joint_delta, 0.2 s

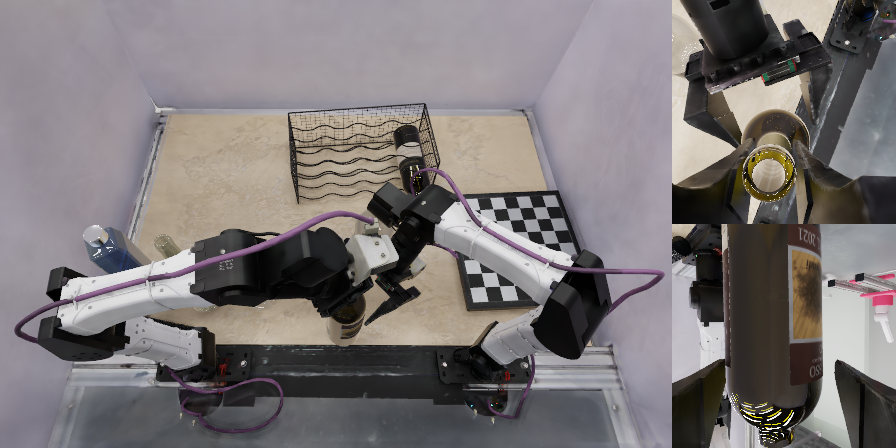R joints 46 84 70 -72 -42 97, 80 -18 216, -46 51 -73, -76 -66 2, 84. L joints -81 73 87 -57 -9 -8, 73 -7 303, 27 -68 -69, -93 -36 0, 28. Camera -161 16 949, 48 0 -88, 0 -100 0

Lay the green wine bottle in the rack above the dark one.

R558478459603509608501 L500500500500502500472
